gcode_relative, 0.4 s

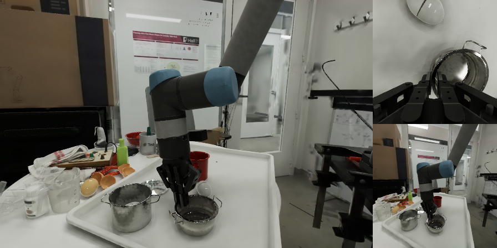R 462 115 52, -17 5 -98, -94 28 17, 9. Camera 296 481 309, 38 -91 -18, -92 -39 0

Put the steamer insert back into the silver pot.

G91 G1 X-0.5 Y-0.3 Z8.6 A0.0 B-0.3 C0.0 S0.5
